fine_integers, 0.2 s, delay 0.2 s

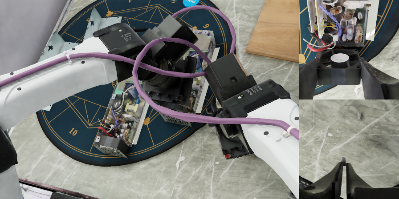R 219 -131 71, 22 29 -93, 39 -90 -19, 5. L 325 8 74, 34 0 -94, -12 -99 -4, 54. Camera 5 -206 701, 42 36 -83, 19 -93 -31
21898,-13147,7078,-28162,-5373,-3969,482,32484,812,7393,-30715,1952,-5380,5435

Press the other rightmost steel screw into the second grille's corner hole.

21610,-13235,6939,-27257,-2621,-4374,0,32370,-117,7444,-31001,2003,-5817,4196
